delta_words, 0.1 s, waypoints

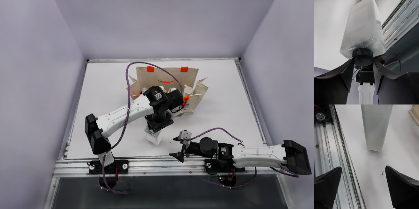R 78 857 246, -91 29 28, 29 0 96, 78. L -23 751 304, 2 100 4, 51 2 -86, 34. Camera 963, 0 87 50, 100 0 0

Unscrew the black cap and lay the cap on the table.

R left 5 up 3 near 6 ccw 2 tipleft 2 L right 10 up 6 near 23 tipnear 2 ccw 14 close 34
